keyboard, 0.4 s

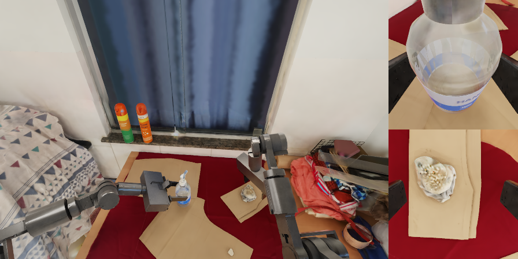R 269 715 498, 23 96 15, 54 1 -84, 94. L -60 719 485, 81 51 30, 34 0 -94, 68. Base. Camera 829, 0 61 79, 100 1 0

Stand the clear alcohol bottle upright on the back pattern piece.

L> d3 f1 s13 e2 l1 x10
